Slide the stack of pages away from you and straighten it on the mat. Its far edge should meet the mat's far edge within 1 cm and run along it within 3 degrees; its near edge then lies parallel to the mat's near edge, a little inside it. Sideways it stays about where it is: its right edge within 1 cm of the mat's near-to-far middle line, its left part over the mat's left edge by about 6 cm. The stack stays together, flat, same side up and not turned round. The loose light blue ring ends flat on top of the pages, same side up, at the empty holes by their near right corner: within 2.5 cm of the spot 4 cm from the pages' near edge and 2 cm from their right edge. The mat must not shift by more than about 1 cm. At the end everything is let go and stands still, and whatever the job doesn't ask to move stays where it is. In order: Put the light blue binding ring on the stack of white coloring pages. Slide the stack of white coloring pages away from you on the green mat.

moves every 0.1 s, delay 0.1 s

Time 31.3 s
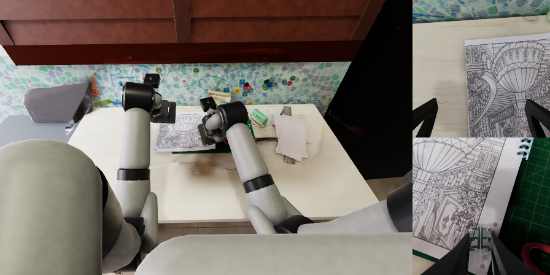C545 R502627378481582554594499534021e539598281 L459610388505574567600500493089e462597282

R494503498 L498497499
R496502500 L500497500
R498504501 L501497501
R498507500 L502497501
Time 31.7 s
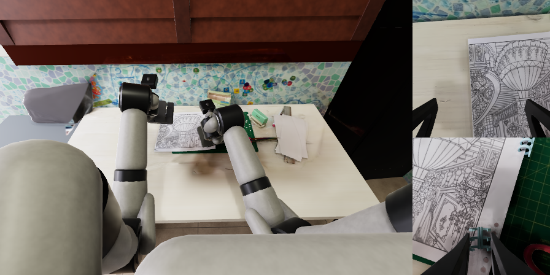C545 R501629378482582554594499534021e538598280 L458610387505574567600500493089e461597282

R499505499 L502497501
L502497501
L502498500
L501498500
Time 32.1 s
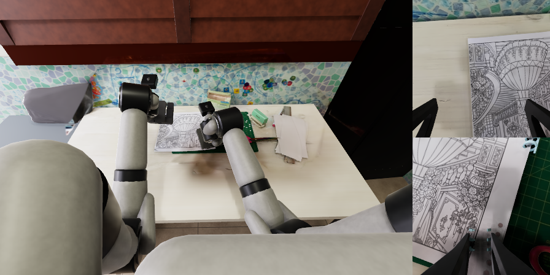C545 R501631377481582554594499534021e538598280 L458610387505574567600500493089e461597282

L501498500
L501498501
L501498501
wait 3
R500499500500499500516
R500499500500499500516
R501499501500499500512
hold
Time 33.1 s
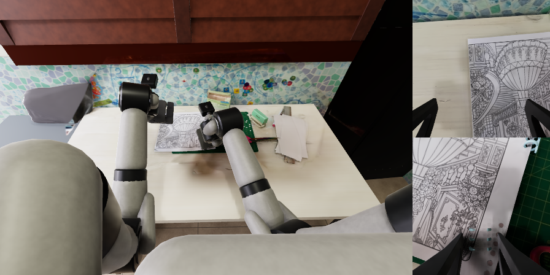C545 R501631377481582554594499534036e538598280 L458610387505574567600500493089e461597282

hold
hold
hold
R500488500
R500477500
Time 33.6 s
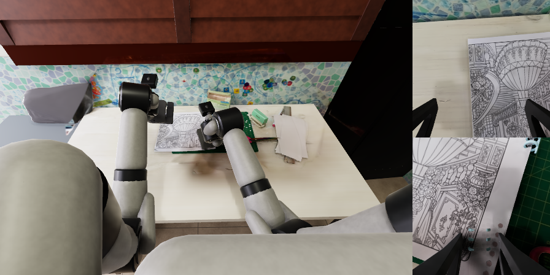C545 R501631377481582554594499534036e538598280 L458610387505574567600500493089e461597282

R502465493500500501540
R502459485501500501540
R503462483501500501539
R505470483500500500520
